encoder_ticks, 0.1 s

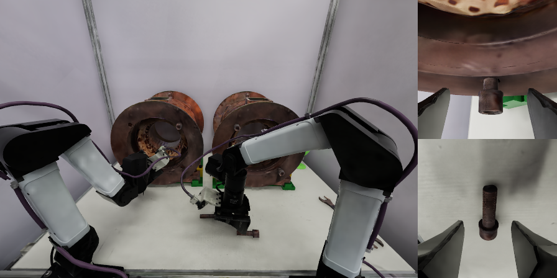R joints 53 95 62 -56 -2 -38, 170 -108 49, -1 5 -100, 100 1 -1, 45. L joints -21 85 16 59 -39 49, 350 310 122, 94 32 -12, 10 -58 -81, 73. Camera -238 -42 500, 93 8 -37, 9 -100 0
2652,3123,2752,1410,2022,1616,45,1811,3017,2236,2723,1602,2602,73

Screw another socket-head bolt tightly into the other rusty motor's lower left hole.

2652,3123,2752,1410,2022,1616,44,1897,2893,2264,2482,1783,2259,74
